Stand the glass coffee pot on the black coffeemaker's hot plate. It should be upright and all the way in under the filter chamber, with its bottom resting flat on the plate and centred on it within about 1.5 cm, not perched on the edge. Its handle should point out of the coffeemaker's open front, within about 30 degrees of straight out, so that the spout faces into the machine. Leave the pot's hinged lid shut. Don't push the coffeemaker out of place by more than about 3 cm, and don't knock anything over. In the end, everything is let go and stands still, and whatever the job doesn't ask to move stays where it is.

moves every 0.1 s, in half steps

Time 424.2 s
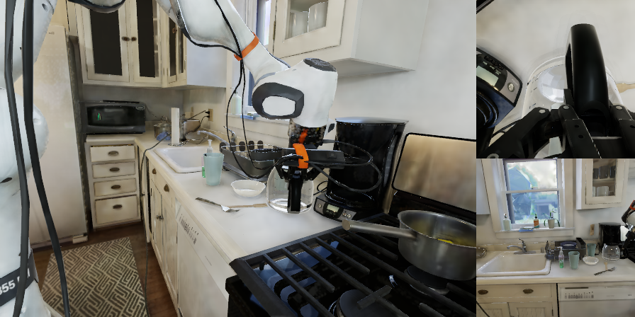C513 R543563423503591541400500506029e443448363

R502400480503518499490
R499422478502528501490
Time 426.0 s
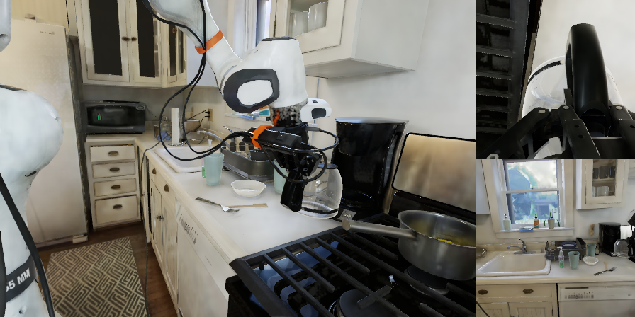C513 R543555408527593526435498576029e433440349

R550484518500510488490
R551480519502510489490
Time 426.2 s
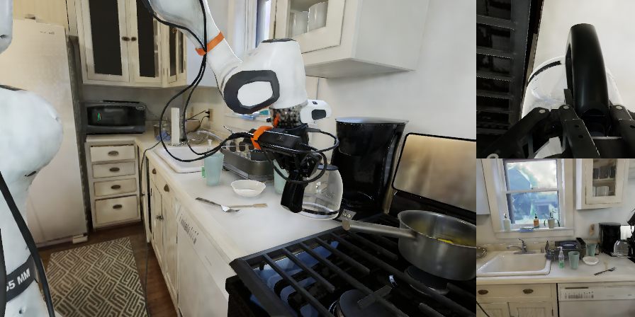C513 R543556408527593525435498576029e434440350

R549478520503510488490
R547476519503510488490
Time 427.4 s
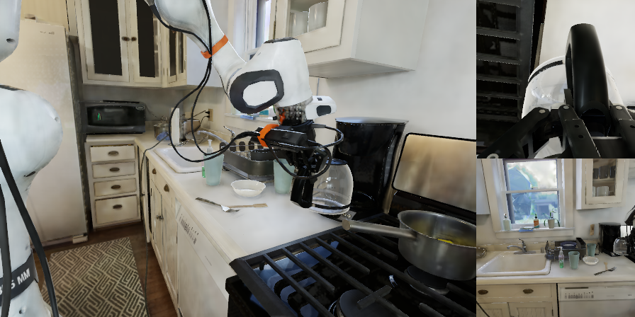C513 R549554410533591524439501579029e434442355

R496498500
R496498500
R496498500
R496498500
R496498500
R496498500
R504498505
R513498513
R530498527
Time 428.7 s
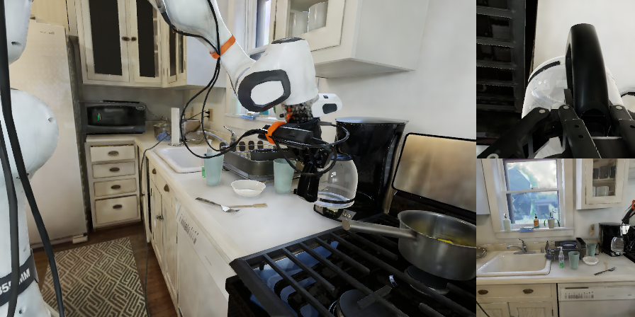C513 R556552416534590527440499580029e437445360

R557534537495494501490
R556530536495496501490
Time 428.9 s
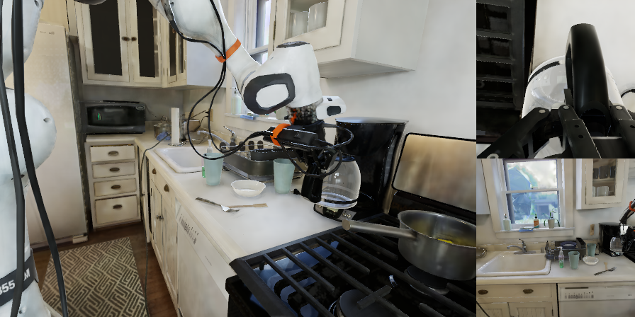C513 R558553418534590527440499580029e439447362

R556528538493496503490
R555522540493494503490
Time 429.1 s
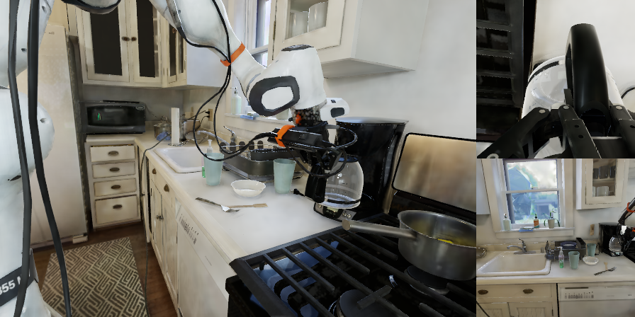C513 R562554421535590526440500580029e441449365

R555520540495496504490
R555520540496496502490
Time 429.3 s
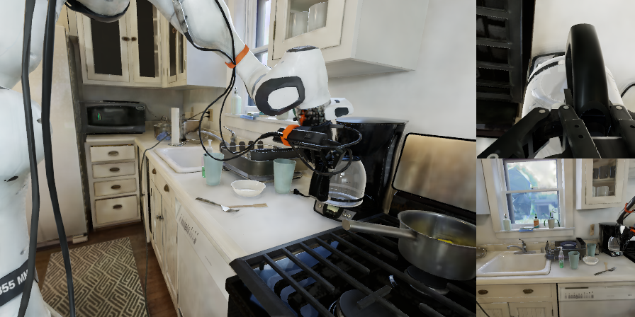C513 R566554424535590526439500579029e443452368

R555520540
R555522540
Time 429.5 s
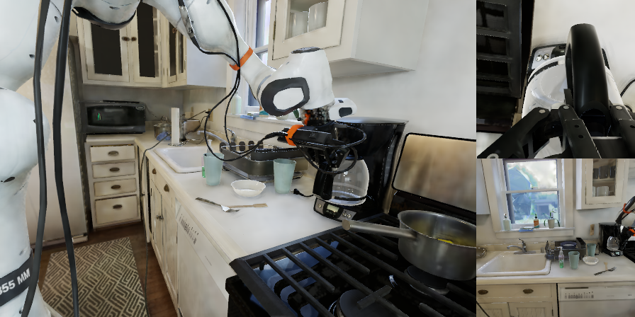C513 R569554427535590526439501579029e445455370

R554522539497500505490
R552522538497500505490
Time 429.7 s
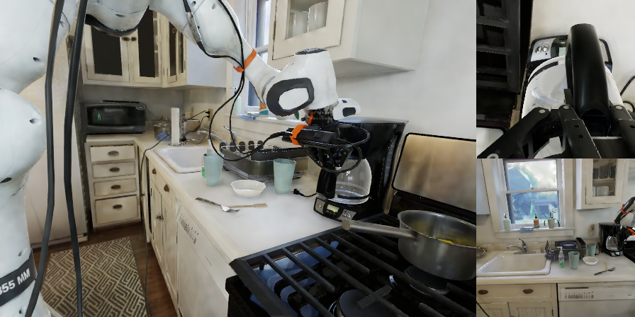C513 R573554429535590526438501579029e447457372

R547522535497500505490
R541524529497500505490
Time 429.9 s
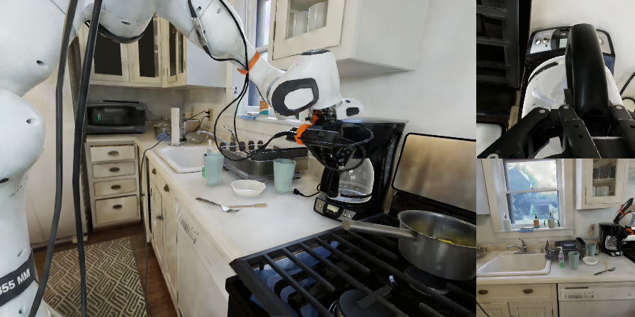C513 R576554431535590526439501579029e449460374

R534522525497500505490
R529522522497500505490
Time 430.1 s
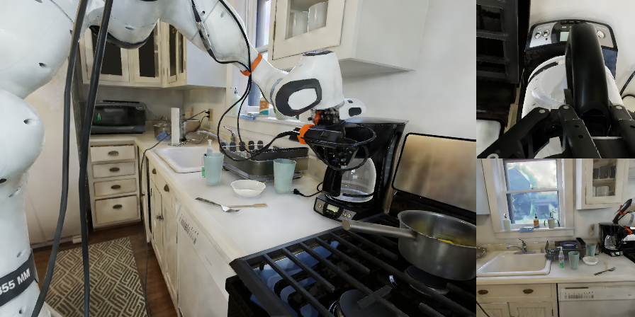C513 R577554433535590526439501579029e450461375

R524520519497500505490
R520520514497498505490
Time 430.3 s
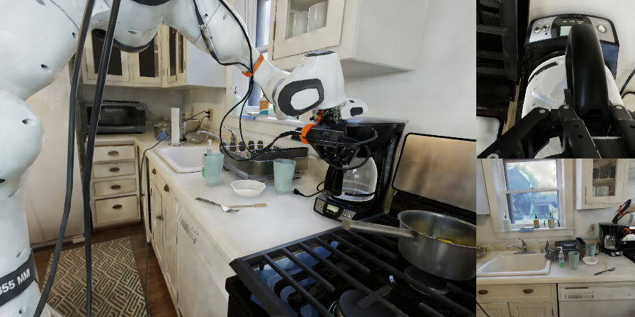C513 R579553434535590526439501579029e452463376

R518520513497498505490
R518520513496500507490
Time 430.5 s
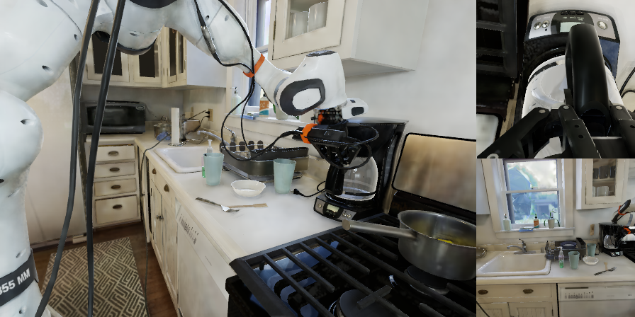C513 R580553435535590526438501579029e452464376

R517518510496500507490
R512518507497500505490
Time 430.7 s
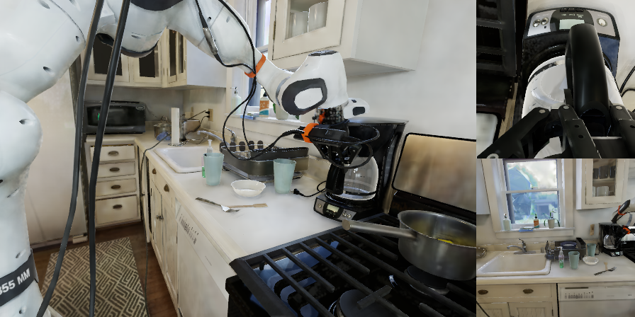C513 R581553436535590526439501579029e453464376

R510520503
R506520501
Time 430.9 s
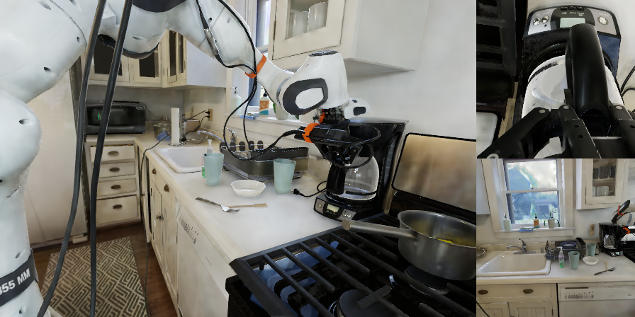C513 R582553436535590526439501579029e454465377

R503520502497500505490
R503520502497500505490
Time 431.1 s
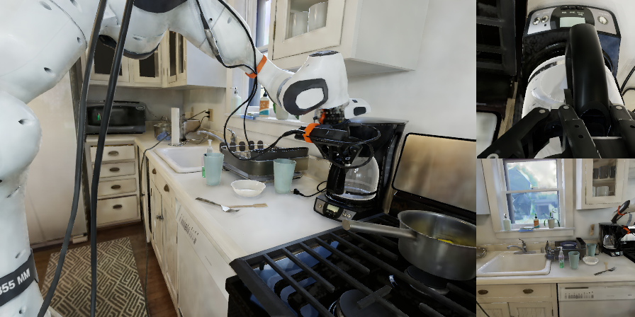C513 R582554436534590526439500579029e454465377

R503518499
R503516499
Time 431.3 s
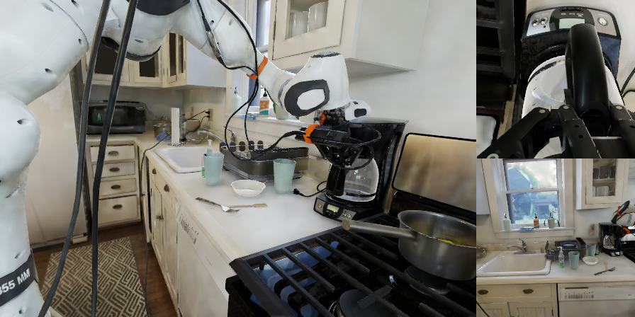C513 R582554437534591526439500579029e454466377

R501510498
R498508496
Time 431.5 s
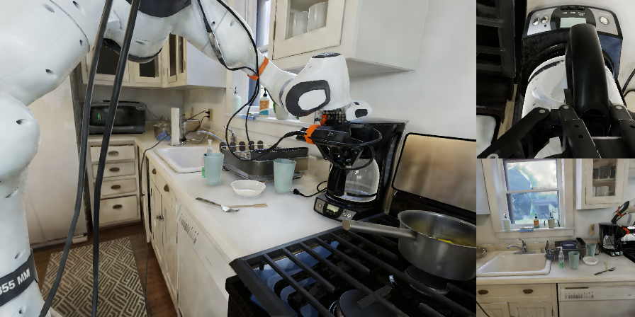C513 R583555437534591526439500579029e455467377

R497508498
R495508497
R495508497
R495508497
R495508497
R495508497
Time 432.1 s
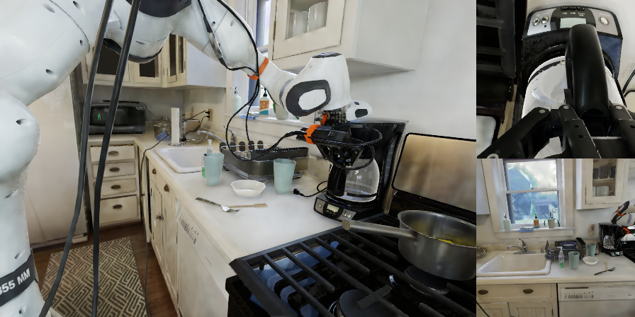C513 R582555437533591526439500579029e455467377

R497508498
R497506498
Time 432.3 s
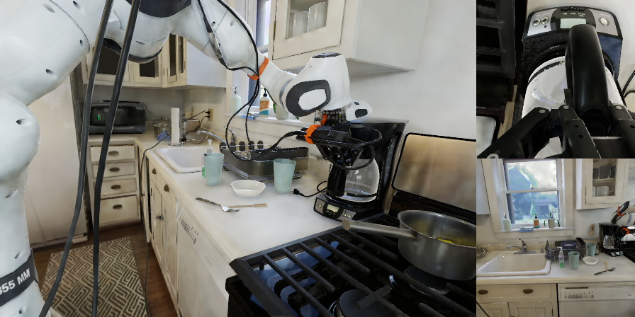C513 R582555437533591525439500579029e455467377

R497506498
R497506498500500500521
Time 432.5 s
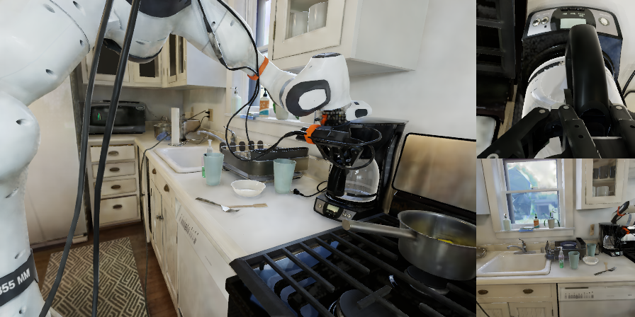C513 R582555437533591525439500579029e455467377

R497506498500500500521
R497506498500500500521
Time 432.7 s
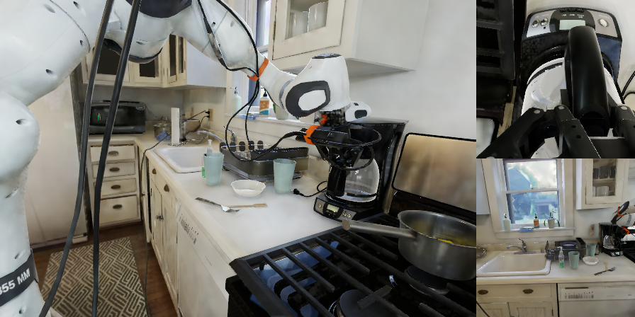C513 R582556437533591525438500579041e455467377

R499502497500500500513
R502492497
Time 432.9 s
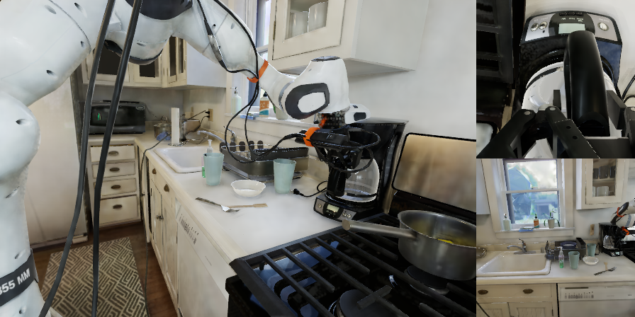C513 R582557437532591525438500579050e455468378

R504488498
R504488498
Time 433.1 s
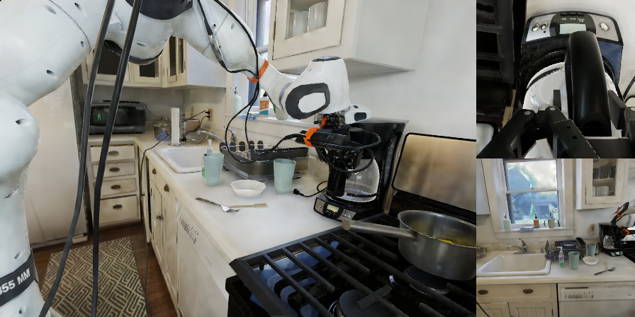C513 R582557437532591525439500579050e455468378

R501488498
R500488500
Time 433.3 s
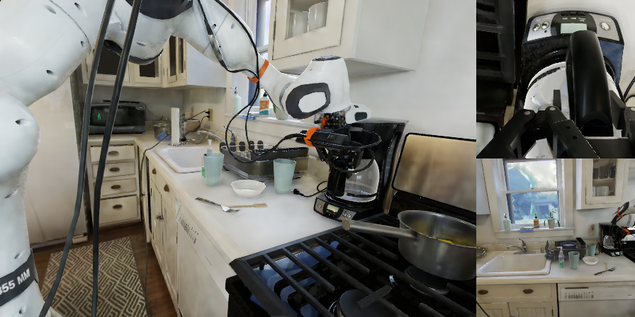C513 R582557436532591525439500579050e455467377

R500490500
R500494500
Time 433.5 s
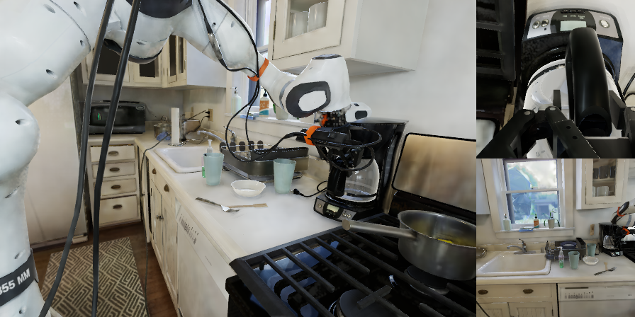C513 R582556437533591525439500579050e455467377

hold
R489498491
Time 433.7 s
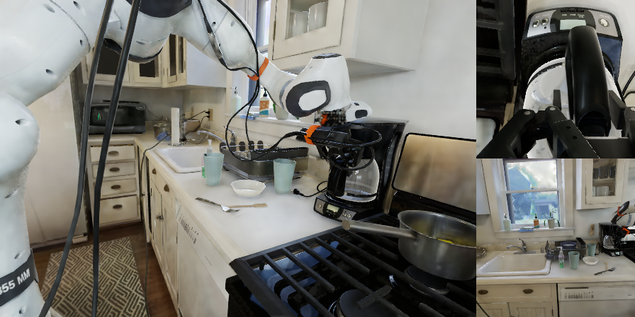C513 R582555437533591525439500579050e455467377

R481496484
R458486468498498499514
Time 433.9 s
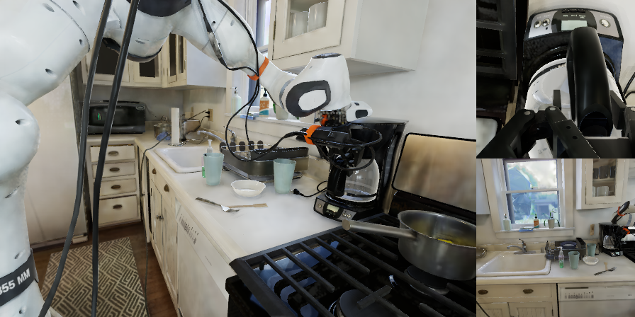C513 R582555436533591525439500579052e455466377

R438476456500498500514
R416458442499498502522
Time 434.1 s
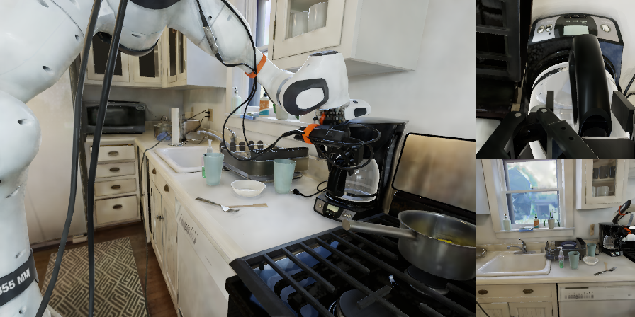C513 R580554433534591525440501580063e452463375

R398444432499496502512
R392436428501496503521
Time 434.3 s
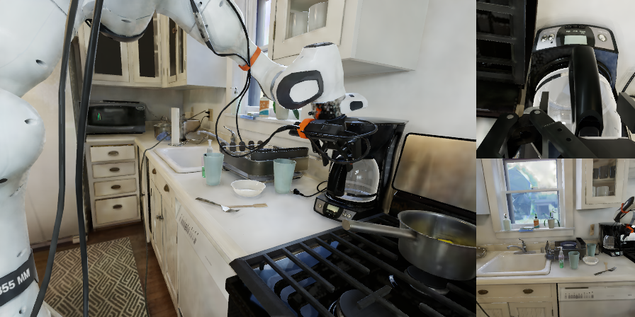C513 R575549429534591524439502579074e448457371

R389434429501498503512
R405448441502498504513
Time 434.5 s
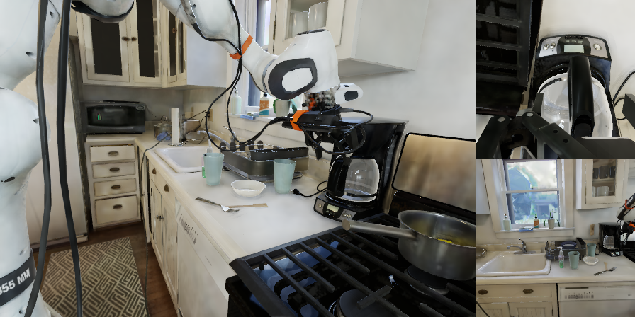C513 R570545425534591524438503579082e444452367

R422464456502500504506
R448482474
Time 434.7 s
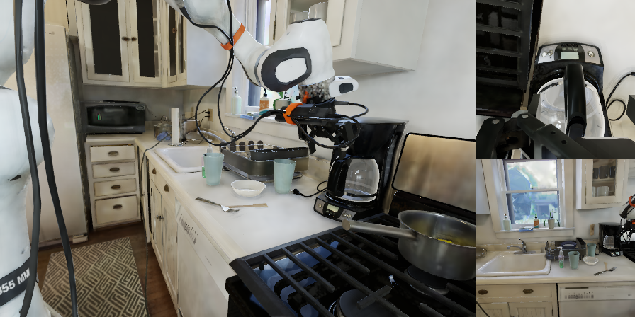C513 R564541421533591525438502578088e440446361

R469494486
R484500492
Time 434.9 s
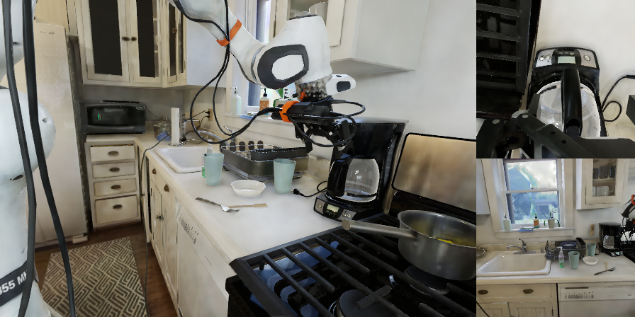C513 R561540420532591525437501578088e439445358

R493502496
R497500498
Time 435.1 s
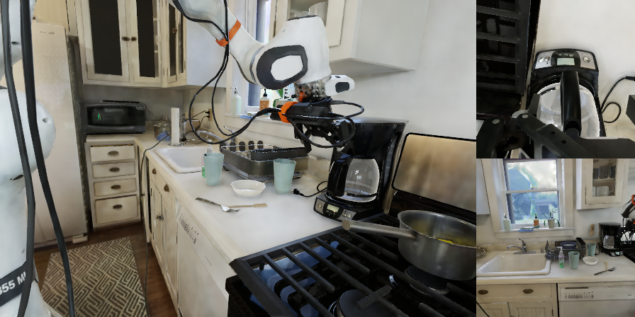C513 R561541420532591525437501578088e438444358

hold
hold
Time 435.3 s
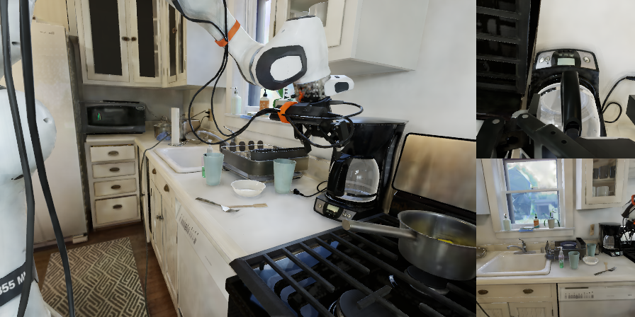C513 R561541420532591525438501578088e438444358

hold
hold
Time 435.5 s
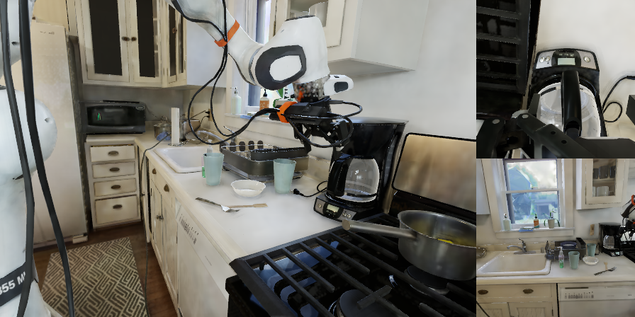C513 R561541420533591525438501579088e438444358

hold
hold
